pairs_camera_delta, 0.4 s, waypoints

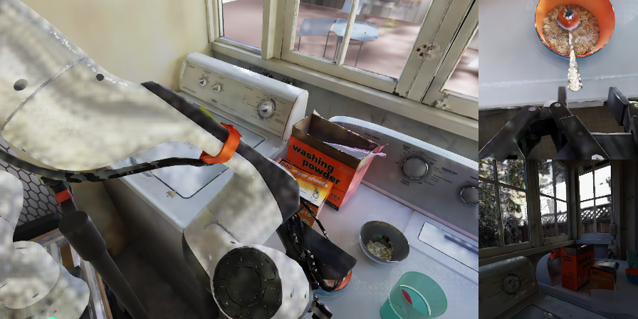R 130 271 543, 36 43 83, 69 48 -55, 44. Camera 685, 0 -74 -67

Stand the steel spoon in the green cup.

position x=+18 y=+14 z=+48 rotation rx=+1.3 ry=-0.9 rz=-1.1 grip=+1
